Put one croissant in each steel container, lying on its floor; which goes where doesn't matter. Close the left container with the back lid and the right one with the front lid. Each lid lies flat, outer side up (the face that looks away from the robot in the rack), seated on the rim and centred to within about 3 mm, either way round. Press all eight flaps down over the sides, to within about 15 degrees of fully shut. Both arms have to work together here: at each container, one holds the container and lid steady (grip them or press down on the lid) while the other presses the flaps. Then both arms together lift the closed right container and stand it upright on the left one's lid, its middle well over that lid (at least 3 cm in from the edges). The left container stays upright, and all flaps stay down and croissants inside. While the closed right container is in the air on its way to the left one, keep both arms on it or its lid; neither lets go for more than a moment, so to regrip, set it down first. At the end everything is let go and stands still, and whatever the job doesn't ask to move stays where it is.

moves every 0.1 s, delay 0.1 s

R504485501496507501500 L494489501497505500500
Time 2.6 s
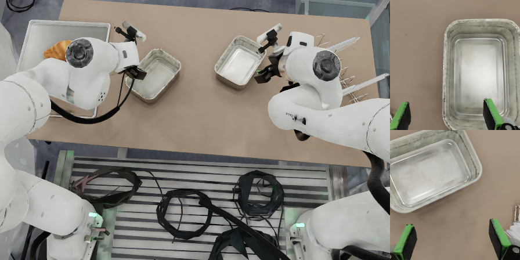C568 R567747403483584552580481556081e610643274 L456754406519587545581512443080e404643286

R508471502492513502500 L487477502493511500500
R511457502490515502500 L481466503490513500500
R511459501490515502500 L481465503491513500500
R512463502491515502500 L481470505492513500500
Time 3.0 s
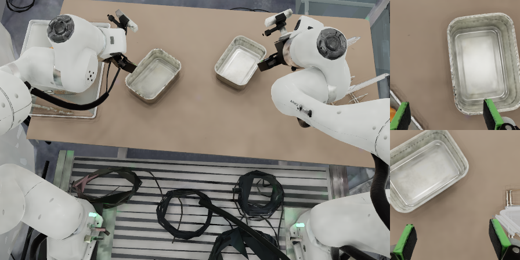C568 R570735404489588546590489542081e610643268 L450744407524591534572507431080e398644283

R511462502491515502500 L480472506491512500500
R514464502491514502500 L478476508493510501500
R517467502491514502500 L478480510496508502500
R514479503494509501500 L486491508498505502500
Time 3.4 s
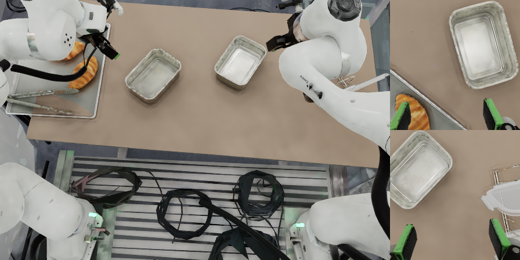C568 R576720404494593536597497523081e609644266 L441733410526594521560501420080e395644284

R516483503495507501500 L485493507498505503500
R522483503496509501500 L482492509498505504500
R522483503497507501500 L482493509499504503500
R522486503497506500500 L482493509499505503500
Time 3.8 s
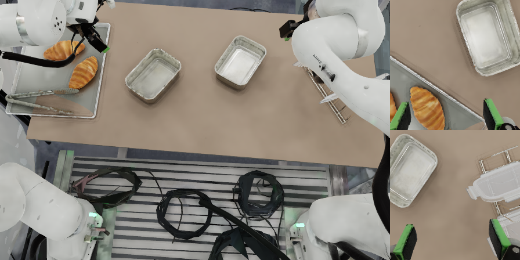C568 R584712405497595530599500510081e609643267 L434730413524596517554501416080e396644287

R526490503497507500500 L480494510498506503500
R522491504498505500500 L483495509498504502500
R521493503498505501500 L484494509498504503500
R525497502497508501500 L483495509499506503500
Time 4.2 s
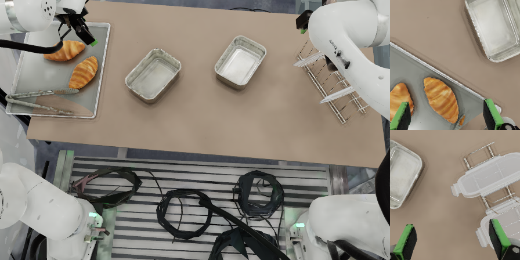C568 R594708406498596527600501502081e609643268 L427728417521597513549502413080e397644291

R537494504497509500500 L474492513498506504500
R536494505497509500500 L475492513498506504500
R531495504497508500500 L485495508498506505500
R534495504497509500500 L490497505498506505500
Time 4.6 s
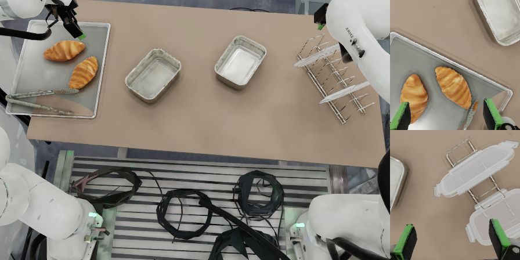C568 R607706407501597524599502489081e609643271 L419725422517598510541502409080e399644296

R534494505497509500500 L492498503498506504500
R531495504497508500500 L493497504498506503500
R519497503498505500500 L495498503499504502500
R514497502498505500500 L496499503499504503500
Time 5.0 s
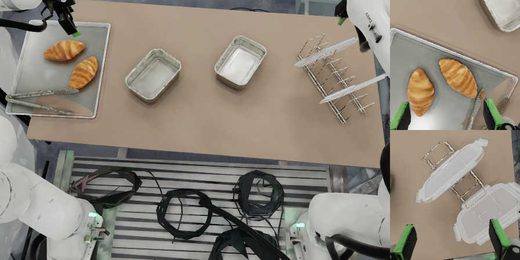C568 R620704408503598519597502477081e610643275 L416724423512599506533502406080e401644300

R514497501497507500500 L494498502498505504500
R516497502497509500500 L494497503498506504500
R512498502497509501500 L494497504498506504500
R507498501497509500500 L493498503498505503500
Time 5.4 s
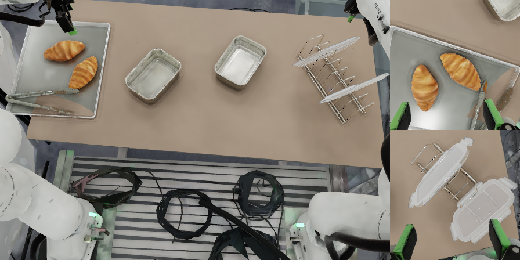C568 R626704408504599516594502466081e610643278 L414724424508600504525502403080e402644302

R509497500497509500500 L493498503498505503500
R509498502497508500500 L494498503499505503500
R508499501497507500500 L495499502499504503500
R506498501498505500500 L497499502499503503500
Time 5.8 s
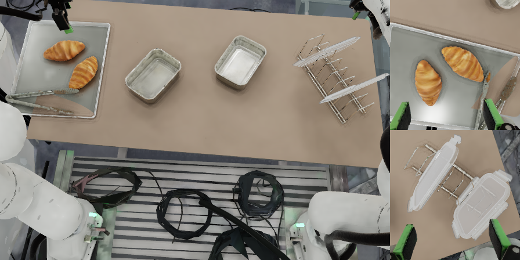C568 R629703408504599511589501455081e611643282 L412723425504600501518501402080e404644305

R506498501498506500500 L497498502499503502500
R507498500498507501500 L497498502499504502500
R506498501498506500500 L496498501499503502500
R503498501 L497499501
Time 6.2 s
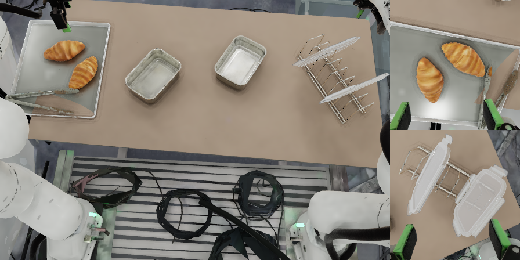C568 R632703409505600508585500447081e611643284 L411723425501600500514500401080e404645306

hold
hold
hold
hold
R501507489502504500460 L500512496500494500500
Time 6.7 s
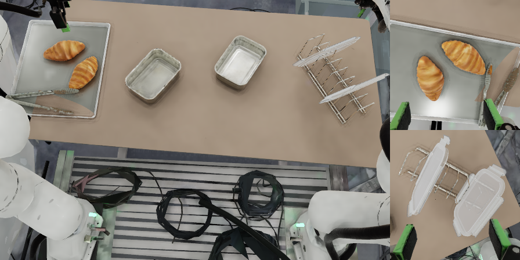C568 R632703409505600507584500446081e611643284 L410723426500600500513500401080e405645306

R502513478504507500460 L499524491500488500500
R502518469506508499460 L500533487501486500500
R502518469506509499467 L500531486501487500500
R502519472506509499476 L500528486501487500500
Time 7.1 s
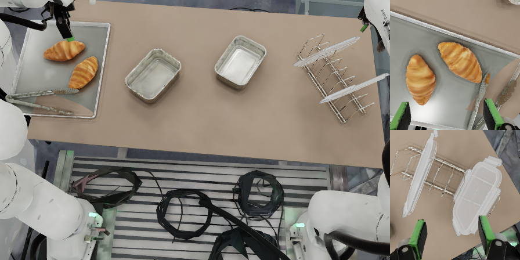C568 R633707400506599512578502438055e609643273 L410732422500600499529499404080e404645305

R503519473506509499486 L500530487500486500500
R503518471506509498495 L500530487501486500500
R502516473505508498500 L500527488501488500500
R501511483503505499500 L500516492501493500500
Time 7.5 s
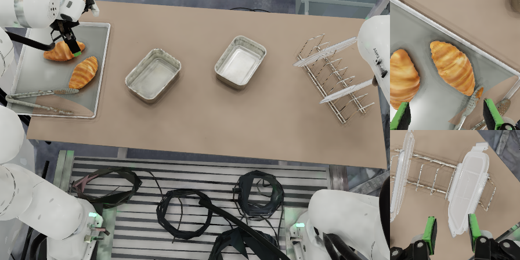C568 R633714388510598518569506428036e606645258 L409745417500600499548499412080e403644303

R501508490504506500500 L501510495500491500500
R502507492505508500500 L501508496500487500500
R501508490506509499500 L500511495501486500500
R500506490505509498500 L500511496501487500500
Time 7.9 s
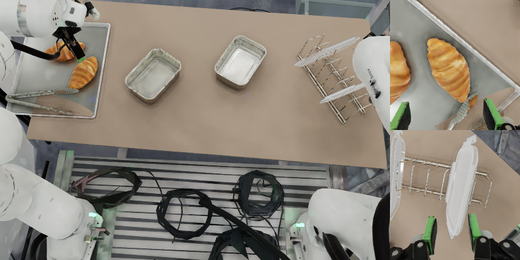C568 R634718383513597523562510422036e603648250 L409750415500600499561499421080e402644302

R501504493505509498500 L500508496501487500500
R501505493505509499500 L501507496500486501500
R501504495504505499500 L501504497500492501500
R501504495503504499500 L501504498500494500500
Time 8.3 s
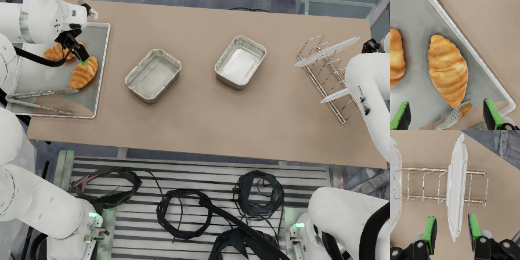C568 R634719380518595527552514416036e599651245 L409753413500600499575500434080e402644302

R501503496504506500500 L500505498501491500500
R502503495503505499500 L500506498501491500500
R500503494504505499500 L501507497501491500500
R501504495504507499500 L500505497500490500500
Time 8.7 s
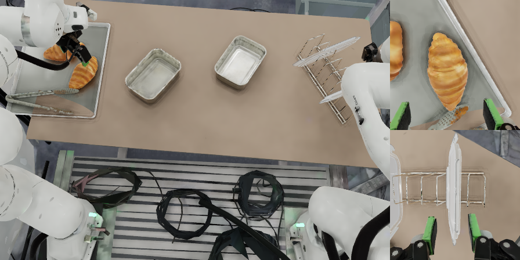C568 R634720378521593530546518413036e597653241 L409755412500600500582500443080e402644302

R501504495504506499500 L500505497500491500500
R501503497502503499500 L501503499500496500500
hold
hold
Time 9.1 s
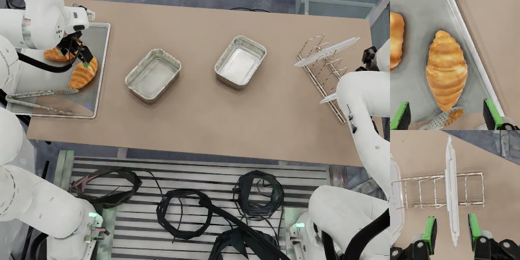C568 R634721376524592532540521411036e594655239 L409757412500600499587500451080e403644302

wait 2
R502511505498500500500 L500512499
R504521510497500499500 L500525499501499500500
R505521511496500498500 L500533499
R503512506497500498500 L501529500
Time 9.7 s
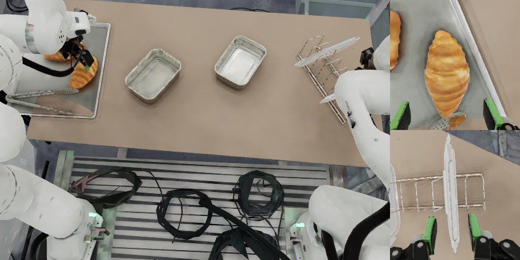C568 R635727379524593529541517410036e595653243 L409763411500600500587500451080e404644304

R501502501 L501515500
R501503501 L500508500
R502506502 L500507500
R502508503 L500509500
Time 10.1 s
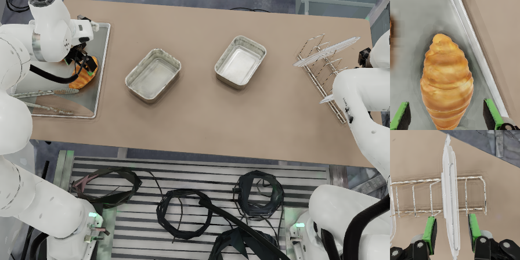C568 R636730380525593527541515410036e595651247 L409770411500600500587500452080e405645308

R502507502 L500510500
R502507502 L500509500
R502507502 L501508500
R502507503 L500509500
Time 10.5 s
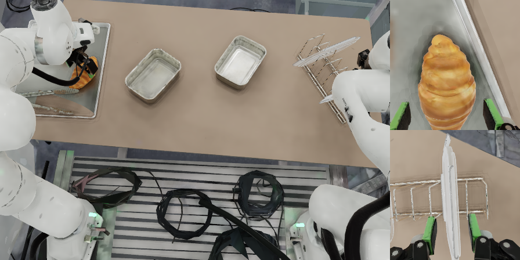C568 R637733381525593527541515410036e596650248 L409773411500600500588500452080e406646310

R502506502 L500508500
R501504501 L501506500
R501504501 L501505500
R501504502 L501506500
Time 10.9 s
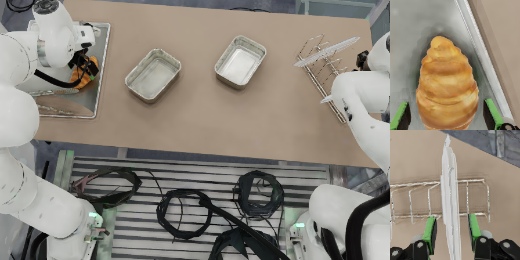C568 R637735381525593527541515410036e596649250 L409776411500600500588500452080e407646312

R502504502 L501506500
R501502501 L501503500
hold
hold
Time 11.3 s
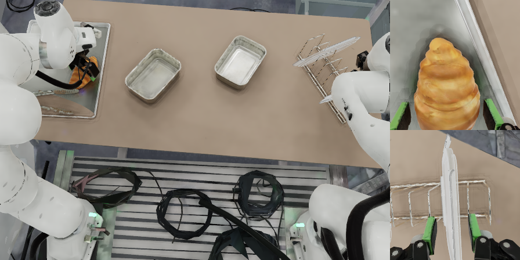C568 R638736382525593527541515410036e596649251 L409778411500600500588500452080e408647313

hold
R500499499500500499464 L500499500500499499460
R500499499500500499464 L500499500500499499460
R500500499500501500466 L500499499499500500460
R500500500499500500476 L500500499499500500460
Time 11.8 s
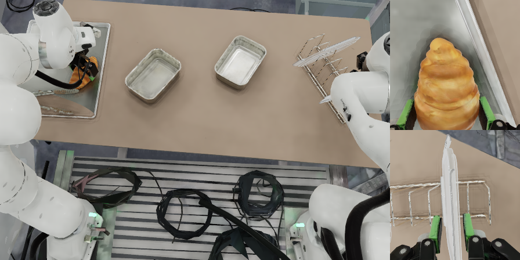C568 R638736382526593527541515410020e596649251 L409778411500600500588500452066e408646312

R500500501499500500485 L500485500500500500460
R499500501500500500494 L500471501500500500460
R500500501500500500495 L500470499500500500460
R501493498500500500495 L499472498
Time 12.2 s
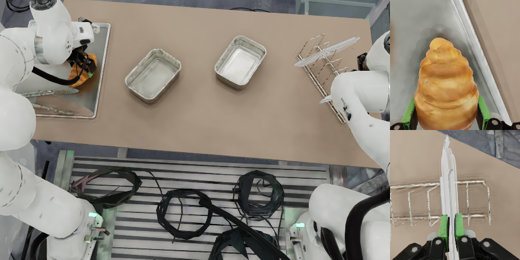C568 R638736382526593527541514410005e596649251 L409770412501600500588500452063e406645309

R502486496 L500474499
R502480494 L501464500
R501487496 L501473499
R502479494 L512479500
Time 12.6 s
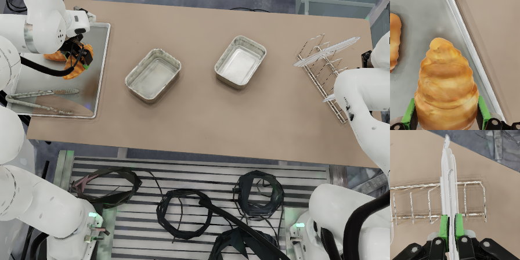C568 R638731380527593527540514410005e595651248 L410758411501600501588500452063e403644302

R504467491 L525478502
R504457487 L533479503
R503462487 L529490502
R502477493 L518503502
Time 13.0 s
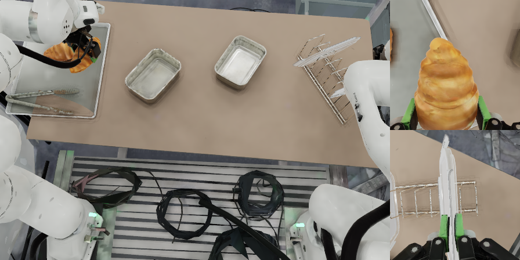C568 R640717377527593527540515410005e594653243 L419750412501600500588500452063e403644300

R503476494 L522502503
R503471492 L526499504
R503473492 L523500502
R501473491 L523502503
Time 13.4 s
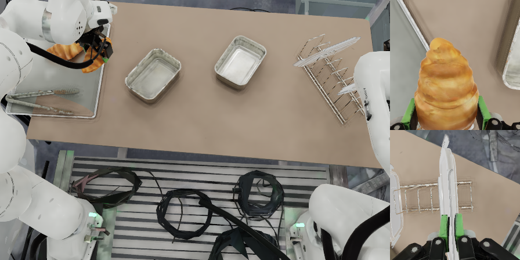C568 R641706374526593527540515410005e593655240 L429750412500600501587500452063e405644301

R499473492 L524500503
R499475493 L522499503500501500490
R489484496501499501495 L524501503
R481491501 L526501504
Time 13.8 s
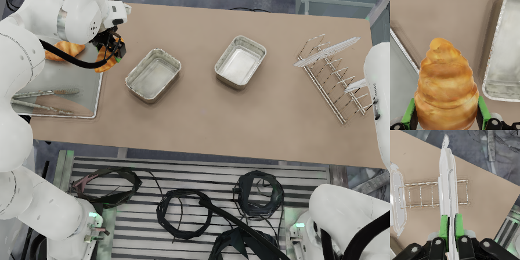C568 R640697371526593527541515410005e593656238 L438751413500600501587500451063e408644304

R475493502502498501495 L536500504
R476496501502499502495 L536501504
R478501502503499502495 L533501504
R479501504503498502495 L533500504
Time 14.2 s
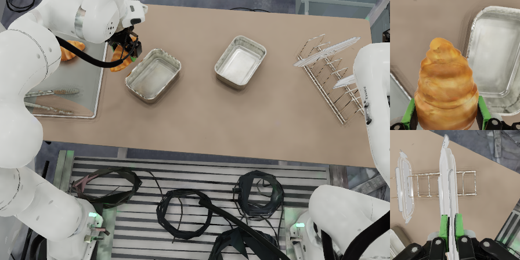C568 R631695372524592530542518411005e593657237 L452751414500600501587500451063e412645307

R478501503503498502495 L535500504
R479501503502499502495 L534500504499500500490
R479501503502499501495 L534500504
R479500503502499501495 L534500504
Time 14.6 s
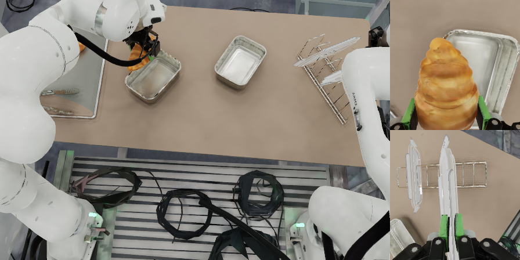C568 R622695374521592534544522413005e593658235 L466751414500600500587500450063e417647311

R480500503503498501495 L534501504
R480501503503498501495 L534501504499501500490
R484501502502499502495 L534500504
R488501501502499502495 L534500504
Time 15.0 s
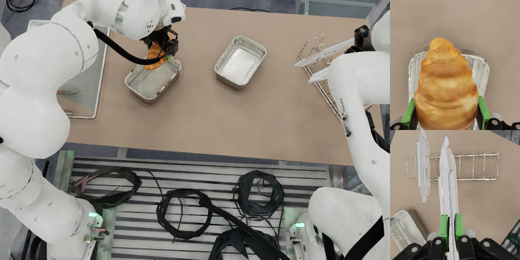C568 R614695376519591537545525415005e594659233 L480751415500600500586500449063e423649316

R492499501 L534500504
R493500501502498501495 L534501504
R494500500502499501495 L534500504
R496500501503499502495 L535500504
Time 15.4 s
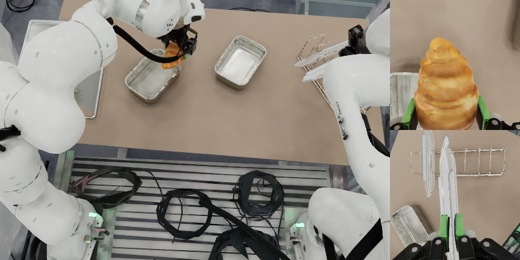C568 R611695376517590539546528416005e594659232 L494751416500600500586500449063e429653320

R495500500502498502495 L535500504
R495500500502498501495 L534501504500500500490
R495500500502499501495 L534501504
R496500500502499501495 L534500504
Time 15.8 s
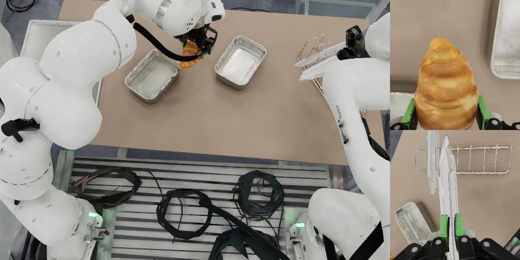C568 R609695377515589542547531418005e595660231 L509752417501600500586500449063e436658325

R495500500502499501495 L534500504499501501490
R495500501502498501495 L534500505
R496500501 L534500505
R496501500502499502495 L534500505
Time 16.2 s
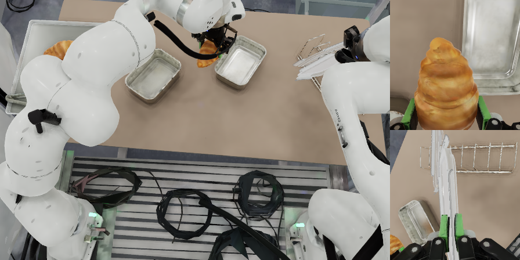C568 R607695377513588545548534419005e595661230 L523752418500600500585500448063e444664329

R496499500 L534500504
R496500500502499501495 L532500504
R497500500 L520500503
R498500500 L513500502
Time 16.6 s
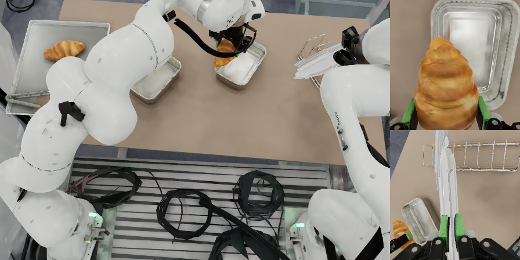C568 R606695377512588547549536420005e596662229 L536752419500600500585500448063e452673334

R497500500501499501495 L513499502
R496499500 L514499502
R496500500502499501495 L512501502500501500490
R497500500 L509501502
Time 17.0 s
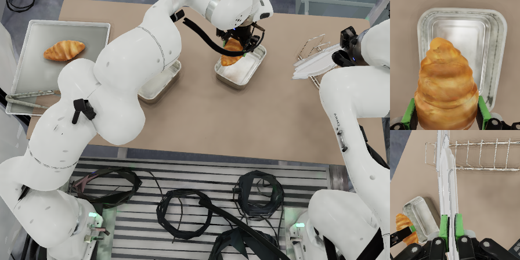C568 R605696377511587548549537421005e596662228 L541752419500600500585500448063e455678336

R497500500501499501495 L509500501
R497500500 L509500500
R498499501501499501495 L508501501
L506500501
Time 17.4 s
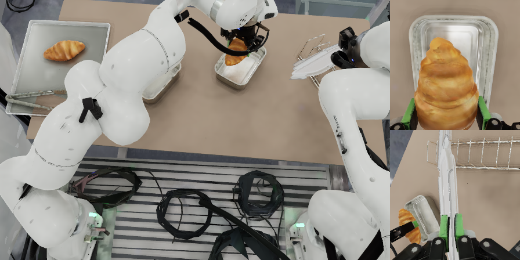C568 R604696378510587549549538422005e596663228 L545752420500600500585499447063e457682337

L506500501
R499500499 L507500501
L506500500
L504501500
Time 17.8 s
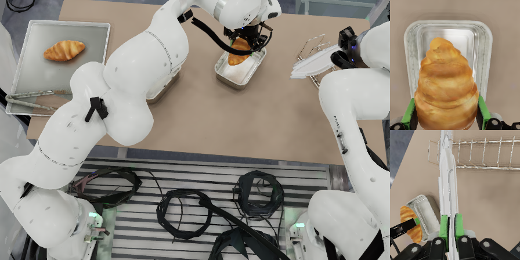C568 R604696378509586549550539422005e597663228 L547752420501600500585499447063e459685338

hold
hold
hold
hold
hold
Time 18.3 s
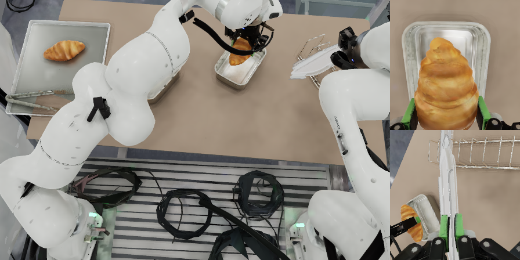C568 R604696378509586549550539422005e597663227 L548752420500600500585500447063e460686338

hold
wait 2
L500513499
L500526499500501500490
L500535499
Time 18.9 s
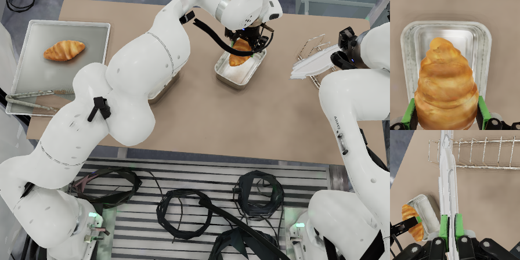C568 R604696378509586549550539423005e597663227 L548755420500600499585500447063e460687338

L500531500
L500517500
L500511500
L500510500
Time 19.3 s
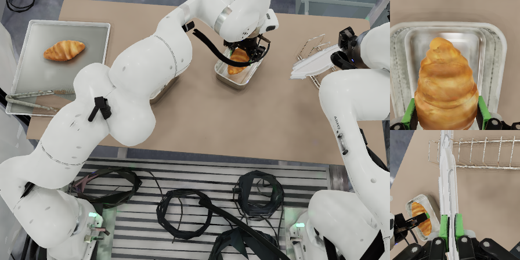C568 R604696378509586549550539423005e597663227 L548766419500600500585500447063e460687338

L500512500
L500511500
L500509500
L500508500
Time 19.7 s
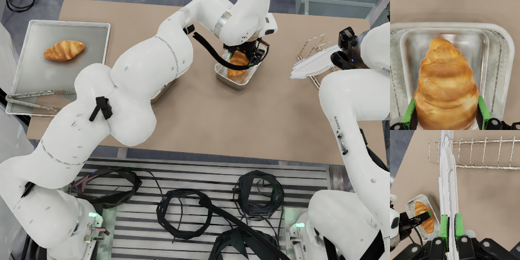C568 R604696378509586549550539423005e597663227 L548770419500600500585500447063e460688338

L500508501
L500508501
L499506500
L499506500
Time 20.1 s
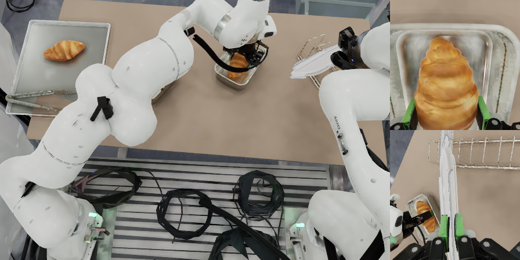C568 R604696378509586549550539423005e597663227 L548773419500600500585500447063e461689339

L500506500
L500505500
L500503501
hold
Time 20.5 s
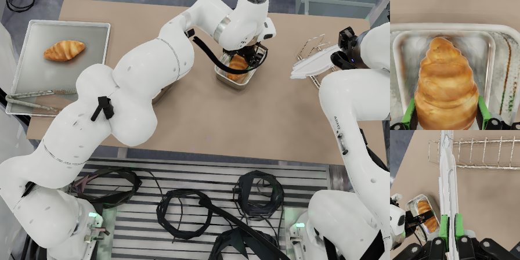C568 R604696378509586549550539423005e597663227 L548775419500600500585500447063e461689339

hold
hold
R491503506501498501495 L499500500500500500514
R483507512502496502495 L499500500500500500511
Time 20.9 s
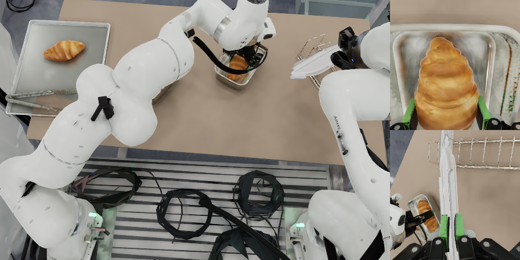C568 R603696378508586550550540423005e597662228 L548775419500600500585500447062e461689339

R479510515502495502495 L500485500500500500511
R482510515501496501495 L500470500500500500507
R488505510 L499471499
R489505508501498501495 L498473499
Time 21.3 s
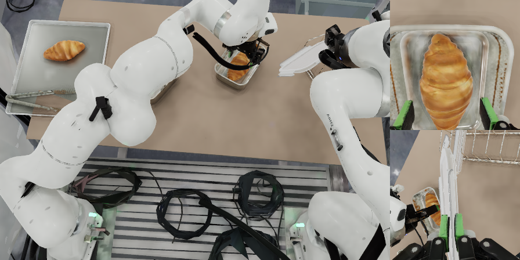C568 R596699383503585552554542427005e599660230 L548768420501600500585500447074e460687338

R489504508 L498475500
R486506510501497502495 L497464500
R491505508 L497474499
R489505509501498501495 L487484500500501501500
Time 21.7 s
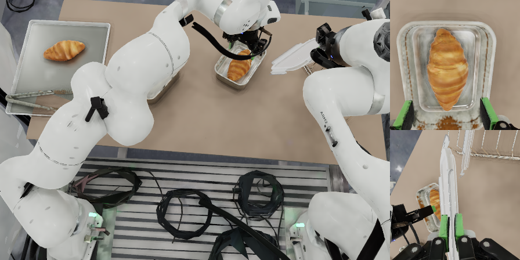C568 R592701386500585553555544429005e600658233 L547756420500600500585500447074e459684338

R485506510501497501495 L477488501500502500500
R486506510 L478485501
R487507511501497501495 L475491499500502500500
R484506512501497501495 L474504499500504500500
